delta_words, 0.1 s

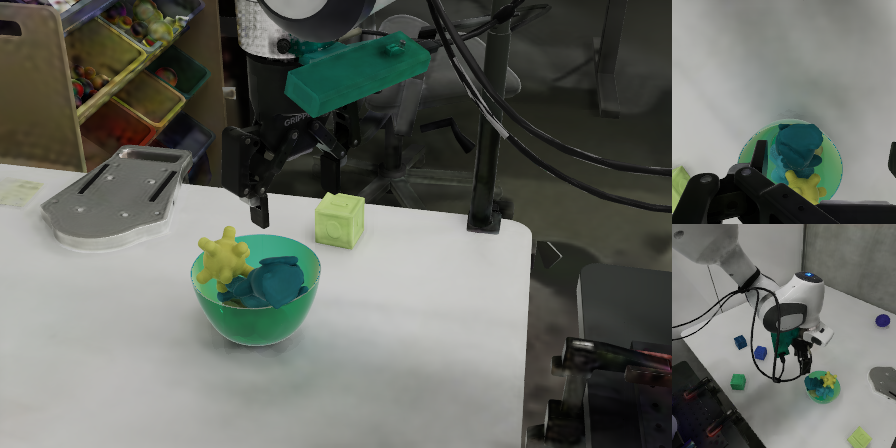R -38 426 721, 2 100 1, -73 2 -68, 88. Camera 646, 0 52 85, 100 0 0

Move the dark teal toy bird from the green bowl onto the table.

R left 15 down 31 away 29 cw 6 tipleft 1
